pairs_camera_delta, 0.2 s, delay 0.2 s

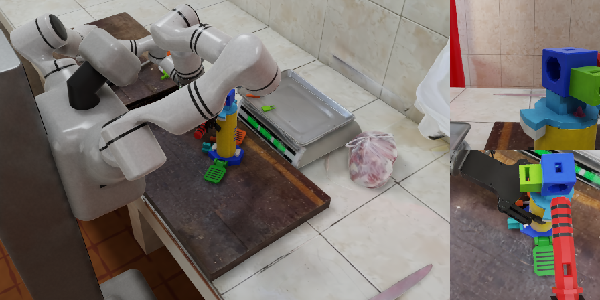R -53 -59 1157, 11 55 83, 91 28 -31, 20. L 2 -79 1320, 63 69 -36, -76 45 -48, 58. Camera 1010, 0 -73 -68

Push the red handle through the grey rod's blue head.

R: position x=+5 y=-8 z=+10 rotation rx=+0.3 ry=+0.0 rz=+0.1 grip=-13 | L: position x=+0 y=+0 z=+0 rotation rx=-0.1 ry=+0.0 rz=+0.0 grip=-14
